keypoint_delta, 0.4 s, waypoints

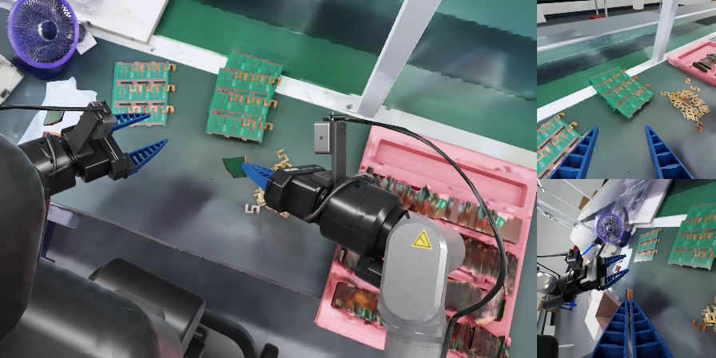R -27 642 185, -76 43 49, 60 74 29, 3. L -204 734 283, 75 41 52, 57 -2 -82, 55. Camera 871, 0 97 26, 100 0 0

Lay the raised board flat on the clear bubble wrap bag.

R500500499502503502496496500 L585452454521462401587418431
